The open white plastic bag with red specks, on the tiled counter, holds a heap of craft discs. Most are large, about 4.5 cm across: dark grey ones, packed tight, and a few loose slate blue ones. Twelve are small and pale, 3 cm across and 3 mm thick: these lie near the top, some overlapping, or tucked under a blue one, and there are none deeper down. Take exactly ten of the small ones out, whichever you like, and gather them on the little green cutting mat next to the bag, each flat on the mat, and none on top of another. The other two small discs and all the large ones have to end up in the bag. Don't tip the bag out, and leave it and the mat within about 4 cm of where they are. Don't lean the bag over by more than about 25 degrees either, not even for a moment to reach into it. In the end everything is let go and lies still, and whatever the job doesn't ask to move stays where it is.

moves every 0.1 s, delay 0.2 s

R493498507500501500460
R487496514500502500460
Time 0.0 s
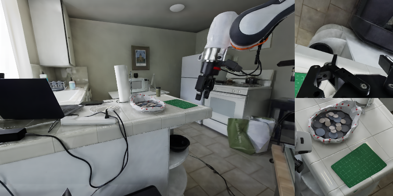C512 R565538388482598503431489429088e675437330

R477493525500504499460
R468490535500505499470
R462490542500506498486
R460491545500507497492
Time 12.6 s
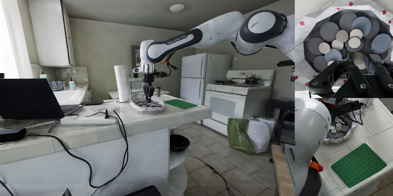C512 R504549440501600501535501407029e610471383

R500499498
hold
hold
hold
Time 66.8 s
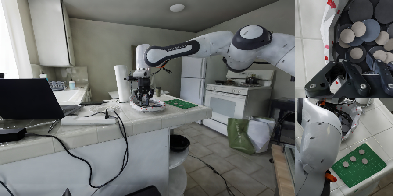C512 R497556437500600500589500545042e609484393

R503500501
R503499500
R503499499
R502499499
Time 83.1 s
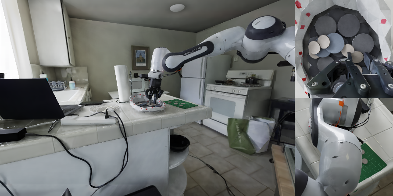C512 R510557452485599508588510546032e630473401

R496506502502500501490
R497499501502500501490
R498493500501501500490
R499486500
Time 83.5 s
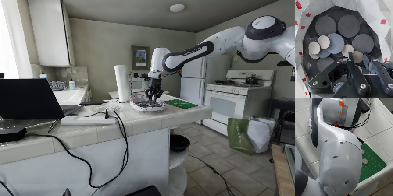C512 R510557452484598509588510546029e630473401

R500479500
R500470500
R501463499
R503467498
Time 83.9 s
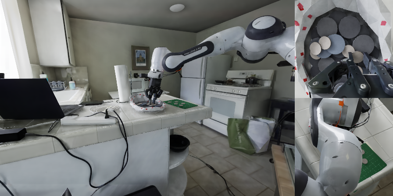C512 R509555453483598509588511546029e630472401

R504475496
R504483495
R504489495
R504490495
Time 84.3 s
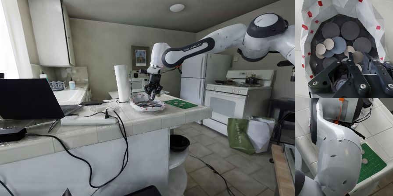C512 R508550453483598511588510546029e630471400

R504490495
R503490495
R502492496
R501495497
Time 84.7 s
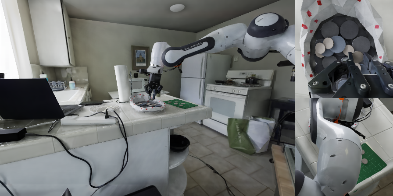C512 R509548453484598510589510545029e630470400

R500498499
hold
R500503501
R500503501
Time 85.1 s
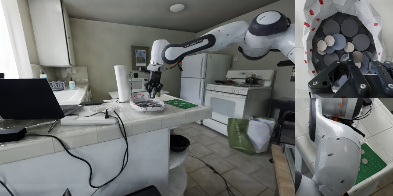C512 R509546452485598509589510545029e630469399

R500503501
R500503501
R499502501
R499502500
R498501500
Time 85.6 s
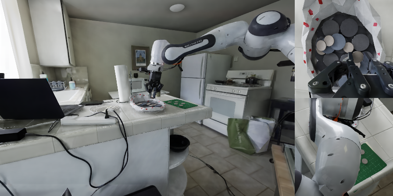C512 R510547452485598509589509545029e630469399

R498501500
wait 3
R507497507500504500490
R515492514500508500490
R526492523499515499490
R536491529498521498490
R534492524498519497490
R537493524498521496490
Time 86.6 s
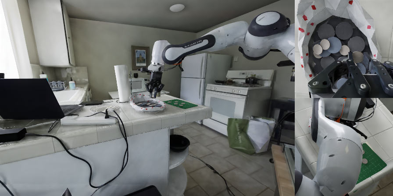C512 R513547457486599509593510537029e631469399

R538494523498523496490
R540496524497526495490
R542497526497528495490
R542498526497529496490
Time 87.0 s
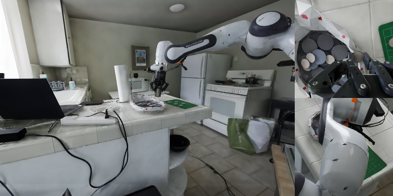C512 R522547465490599509598508517029e633469400

R541498526496529496490
R542499526496529497490
R542500526496529497490
R542503527496529497490
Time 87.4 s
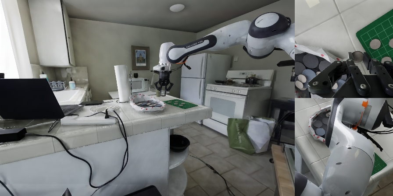C512 R533548474495600507599505489029e635469401

R542507527495529497490
R530505518496521498490
R525511516496518499490
R520516513496517499490
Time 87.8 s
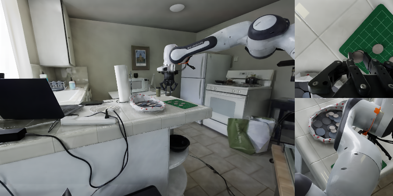C512 R544549482499600504593502464029e637470403

R518519512496516499490
R514521509497513500490
R510520507497511500490
R507518505498509501490
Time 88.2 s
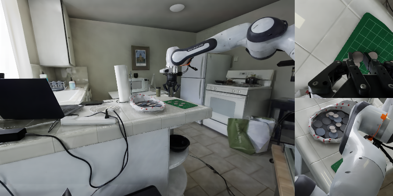C512 R549554486501600502588500452029e638471404

R504514504499507501490
R502512504499505502490
R501512503500504501490
R501510503500504501490e500501501
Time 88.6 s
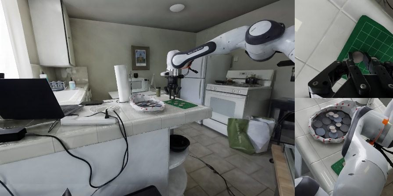C512 R551558486501600500586499448029e638473405

R501509502500504501490
R501507502500503501490
R500505501501502501514
R500504500501502500513
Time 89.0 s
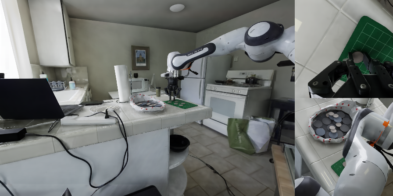C512 R551560487501600499585499447029e638474406

R500502500501502500513
R501499500
hold
hold
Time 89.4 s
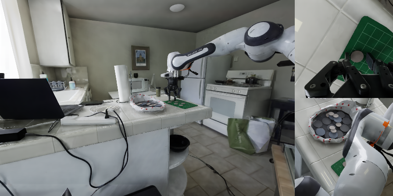C512 R551560487500600500585500447042e637474406

hold
hold
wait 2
R502499500
R502499500
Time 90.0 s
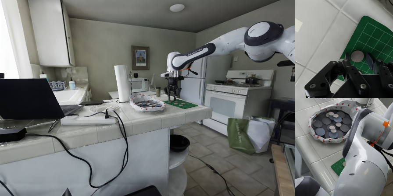C512 R551560487500600500584500446042e637474406

R502500499
R502500499
R502500499
R502500499
R502501499
R501501499
hold
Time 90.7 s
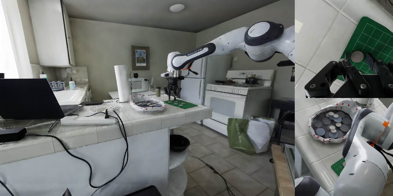C512 R551560487500600500584500445042e637473406

hold
R499487499500501501500
R497475498499502501500
R481463488499509502500
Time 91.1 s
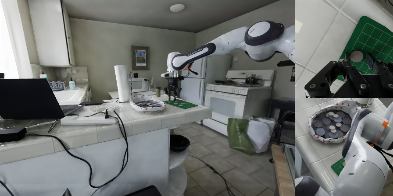C512 R551560487500600500584500445042e637473405

R466456477498515503500
R456463470497518503500
R452473468497518503500
R454484470496517503500
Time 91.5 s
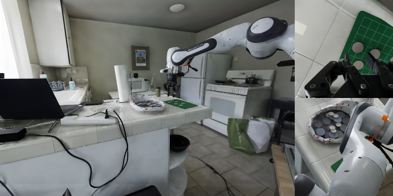C512 R545549483497600502576503435042e636470402

R456491473496518503500
R458494475496519503500
R462495479497518503500
R460497480497518503500
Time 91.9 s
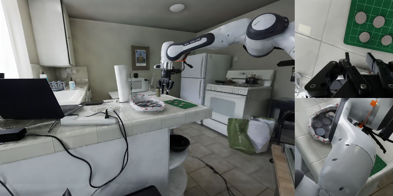C512 R532545473495600502563505422042e631469399

R457498480498519504500
R459499483498517504500
R456500482499517505500
R455502482499518505500
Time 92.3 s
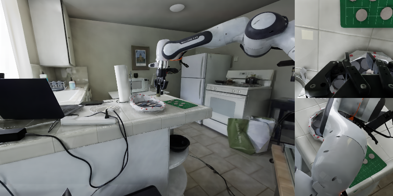C512 R522543465493600502547506412042e626469396

R457503484498517505500
R455504483498517505500
R453504482499518505500
R452505482499518505500
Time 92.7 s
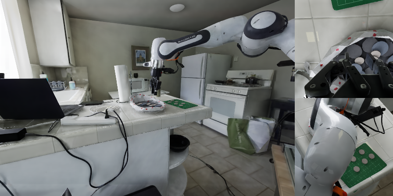C512 R512542459490599505530508405042e622469393

R451507481499517505500
R450509481500516504500
R452511484500515504500
R461511491501511503500
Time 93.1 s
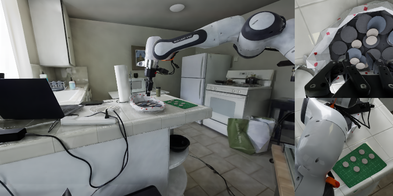C512 R499543449487599507510508401042e615472390

R468516496501509502500
R474519501501508502500
R478521503502507501500
R480520504502506501500
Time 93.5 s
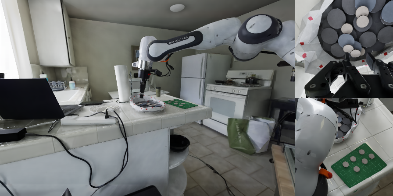C512 R492545445485599508501508400042e611475388

R482518504502504501500
R485514505502503500500
R488513507502502500500
R489514508
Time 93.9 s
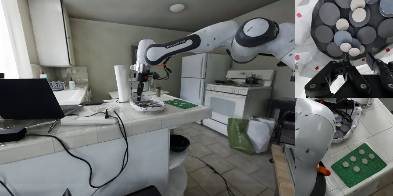C512 R489549443485598508496508400042e609477388

R490515508
R490517508e488515498
R491516507e489514498
R491513505
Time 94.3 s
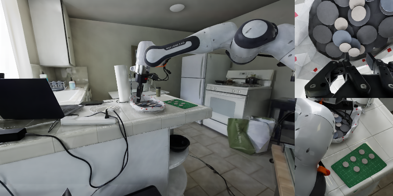C512 R488551444485598509495508400042e608478388

R490510500
R490507499
R491507500
R491506501
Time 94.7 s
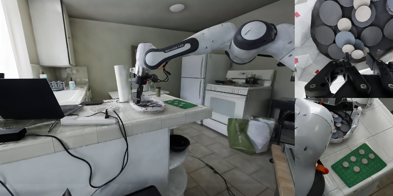C512 R488553445486598511495510401042e607480387

R493504502
R495500502
R498498502
R500496501
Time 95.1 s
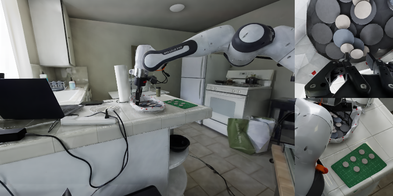C512 R486555445485598510495510401042e605481387

R502497500
R503498498
R503500498
R503500498
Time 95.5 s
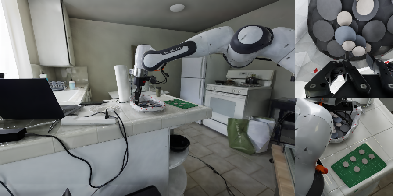C512 R485554446484598510494510401042e605482387

R502500499
R502499499
R502499499
hold
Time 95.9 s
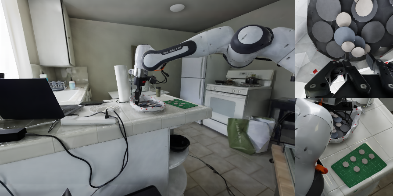C512 R486554445485598510494509401042e605482387

hold
hold
hold
hold
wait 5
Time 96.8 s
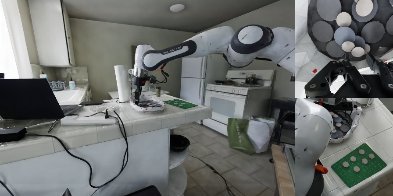C512 R485554445485598510495509401042e605482387

hold
hold
hold
hold
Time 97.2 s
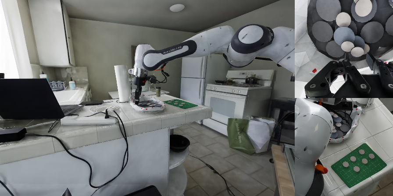C512 R486554445485598510495509401042e605482387

hold
hold
hold
hold
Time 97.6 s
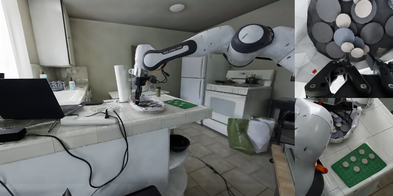C512 R486554445485598510495509401042e605482387

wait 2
R497506501
R495513502
R495514502
R494514503
R493512503501500501491
R492510504501500502491
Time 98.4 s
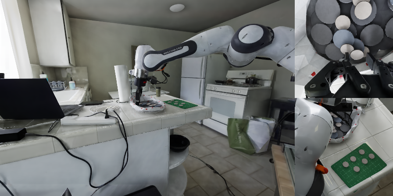C512 R487556445486599510495509401042e605482387

R492508504501500502478
R493507504501500502486
R493507504501500501487
R494506503501500501490
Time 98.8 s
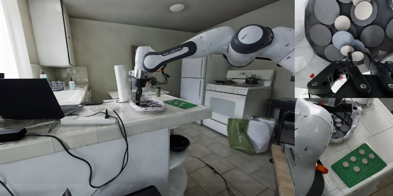C512 R487556445486599510495509401029e605482387

R496499502501500501490
R499492502501500501490
R500485502
R501479502
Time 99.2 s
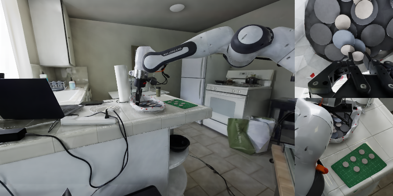C512 R486556445485598510495509401029e605482387

R502471502
R503465502
R504472500
R503480499
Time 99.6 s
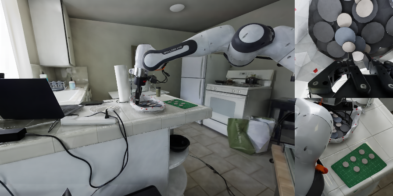C512 R486552446484598511495511401029e606481387

R502488498
R501494498
R501495498
R501495498
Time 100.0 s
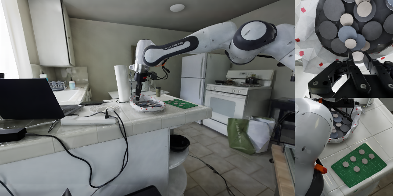C512 R487548446484598512494511401029e606479386

R500495498
R499496499
R499498500
hold
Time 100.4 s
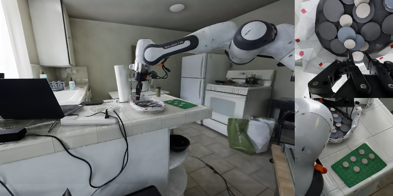C512 R487546445485598511495510401029e606479386

R499502501
R499503500
R499502500
R499502500
hold
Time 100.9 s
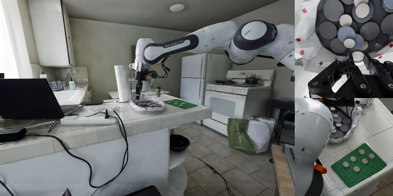C512 R487546445485598511495510401029e606479386

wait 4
R511500502
R524501503500500499490
R538501504499501499490
R551501502499501498490
